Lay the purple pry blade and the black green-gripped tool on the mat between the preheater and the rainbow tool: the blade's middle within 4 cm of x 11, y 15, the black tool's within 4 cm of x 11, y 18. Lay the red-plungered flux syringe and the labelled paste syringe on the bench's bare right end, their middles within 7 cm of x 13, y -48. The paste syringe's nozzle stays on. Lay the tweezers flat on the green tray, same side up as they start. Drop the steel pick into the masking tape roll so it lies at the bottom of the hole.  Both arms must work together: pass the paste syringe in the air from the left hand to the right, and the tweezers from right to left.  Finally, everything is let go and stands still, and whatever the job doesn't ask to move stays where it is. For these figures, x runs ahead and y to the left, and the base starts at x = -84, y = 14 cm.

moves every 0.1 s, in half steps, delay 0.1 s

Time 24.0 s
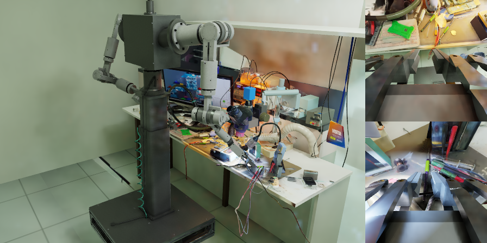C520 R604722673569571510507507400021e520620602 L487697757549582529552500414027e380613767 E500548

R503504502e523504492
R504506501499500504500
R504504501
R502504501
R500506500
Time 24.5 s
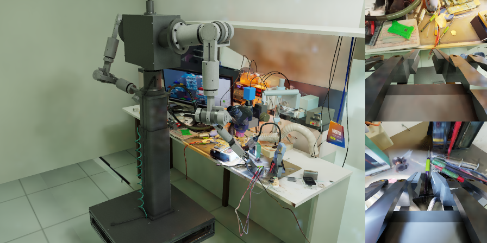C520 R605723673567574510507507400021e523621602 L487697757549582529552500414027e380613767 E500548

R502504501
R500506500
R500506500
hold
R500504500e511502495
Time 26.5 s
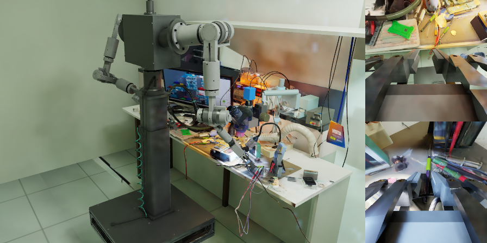C520 R605724674567574510507507400021e525621602 L487697757549582529552500414027e380613767 E500548

R500500500500500500488
R500500500500500500490
R500500500500500500492
R500500500500500500495
R500500500500500500495
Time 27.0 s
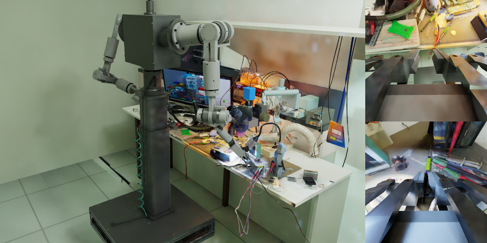C520 R605724674567574510507507400007e525621602 L487697757549582529552500414027e380613767 E500548

R500500500500500500495
R500500500500500500504
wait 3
R502500504502492497500
R505498506505486496500
R508498506509482494500
R511496508510478493500
R511494508508480489500
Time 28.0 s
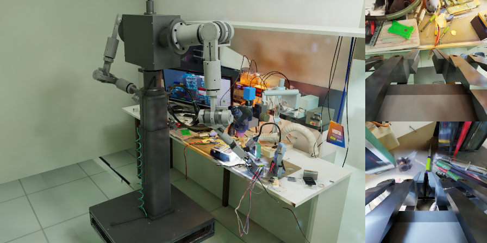C520 R606724675568571521518512402007e527621596 L487697757549582529552500414027e380613767 E500548

R514492505508482486500
R512488507505484479500
R510484507503488475500
R505478506499490474500
R494476508497494478500
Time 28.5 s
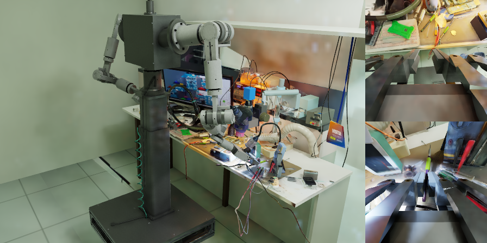C520 R610720676575556534533513407007e528620591 L487697757549582529552500414027e380613767 E500548

R485478507496498485500
R481482506496502492500
R474482501494502498500
R468480499494500501500
R472484494496498505500
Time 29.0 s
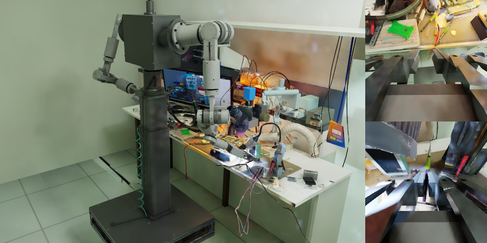C520 R605714678580550533536505407007e523620593 L487697757549582529552500414027e380613767 E500548

R474488491496496509500
R477490488496498509500
R483492490498498506500
R472480474495492514500
R459466458490488525500
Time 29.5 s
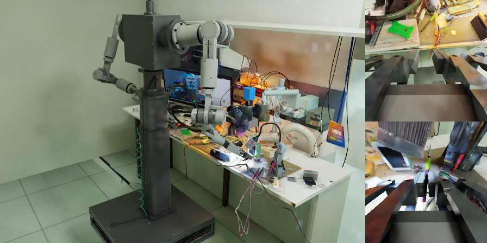C520 R598711675575557533539503408007e518616585 L487697757549582529552500414027e380613767 E500548

R444452454494494528500
R433448449497498525500
R429444455497500518500
R428444460496500512500
R424442464497492508500
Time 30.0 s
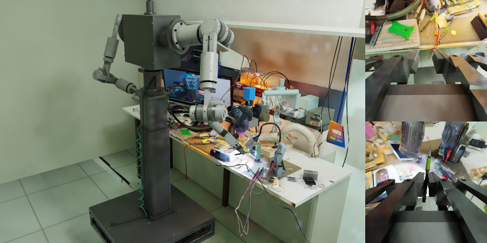C520 R580695663560573533543506410007e515604563 L487697757549582529552500414027e379613767 E500548

R424438472499484504500
R437448478500480503500
R447458484502480501500
R471478492502488501500e500472470
R492496497
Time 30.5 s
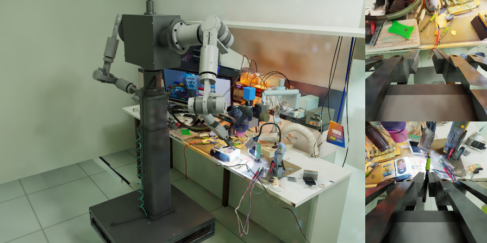C520 R566683658553575541555507417007e513593551 L487697757549582529552500414027e379613767 E500548

hold
hold
hold
R490514517e494516518
R459546567499498504500e485552561
R422570631498494506500e476586614
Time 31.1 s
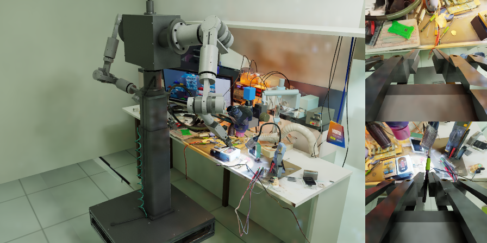C520 R563686660551575541556507418007e512595554 L487697757549582529552500414027e379613767 E500548

R393562687500488503500e476598656
R385534711504482498500e481584665
R397504695505480494500e483558649
R434490628505484494500e491532597
R473488557504494498500e497510538
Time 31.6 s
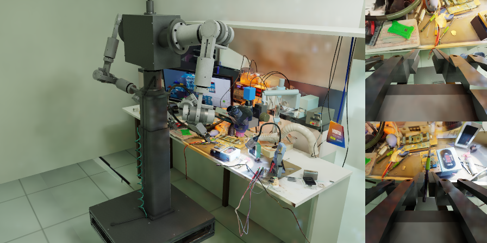C520 R537696706546574549567507426007e507614588 L487697757549582529552500414027e379613767 E500548

R496498509
hold
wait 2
R497508508e504504508
R494526525500498503500e514512525
R491546546500496503500e526520546
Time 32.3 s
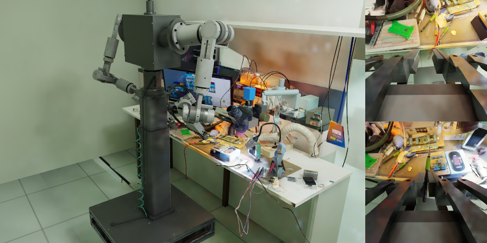C520 R535697710545574550569507428007e508616594 L487697757549582529552500414027e379613767 E500548

R493562557502496501500e536524566
R501568563500496500500e542524575
R512566561500496497500e542520578
R520556554e540514571
R522542541e530508557
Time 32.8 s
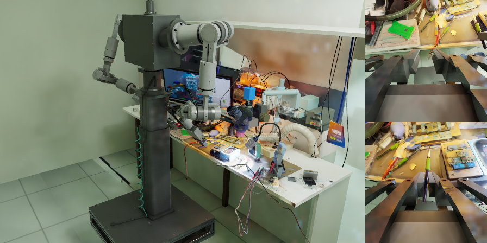C520 R535714724544574551570508429007e516621610 L487697757549582529552500414027e379613767 E500548

R519520529500498497500e518504536
R506506512e507502515
hold
hold
hold
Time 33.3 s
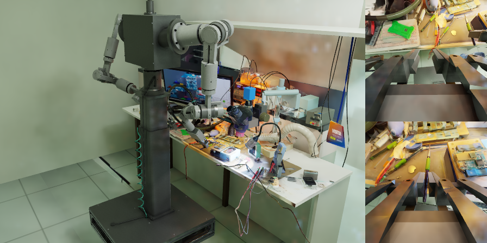C520 R538718729544574551571506430007e520622618 L487697757549582529552500414027e379613767 E500548

hold
R502502501
R503504502
R503506502
R502506504
R502506504e521504508
R503506502e524504508
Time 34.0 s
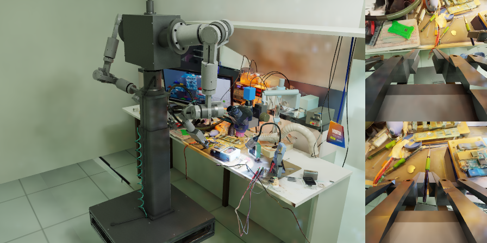C520 R538719730544574552571507430007e521622619 L487697757549582529552500414027e379613767 E500548

R506506502
R503506502
R502506504
R502504501
R502504501e516502505
